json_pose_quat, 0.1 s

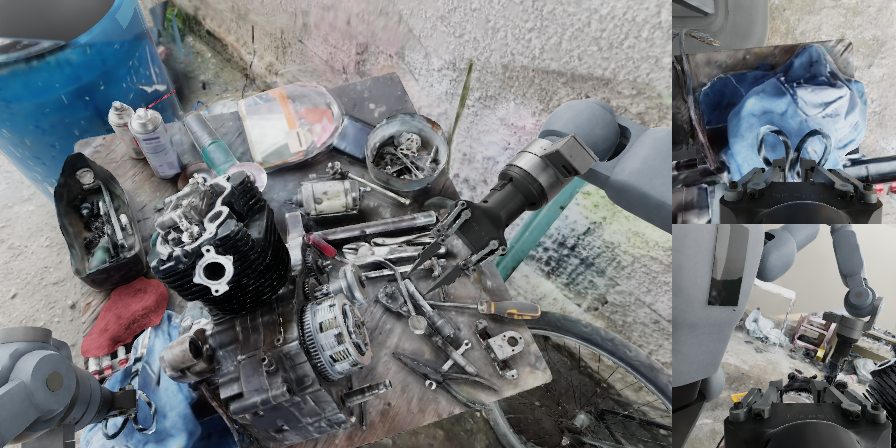R 333 -79 332, -46 86 -24, 79 51 33, 30. L 294 363 131, 9 0 -100, 2 100 0, 17. Camera 124 76 901, 48 -10 -87, -20 -98 0
{"right": {"position": [0.333, -0.079, 0.332], "rotation": [0.465, -0.282, -0.735, -0.404], "gripper": 0.030}, "left": {"position": [0.294, 0.363, 0.131], "rotation": [0.047, 0.008, 0.999, 0.001], "gripper": 0.017}}

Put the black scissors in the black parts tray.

{"right": {"rotation": [0.465, -0.283, -0.736, -0.404]}, "left": {"position": [0.303, 0.364, 0.132], "rotation": [0.046, 0.003, 0.999, 0.000], "gripper": 0.001}}
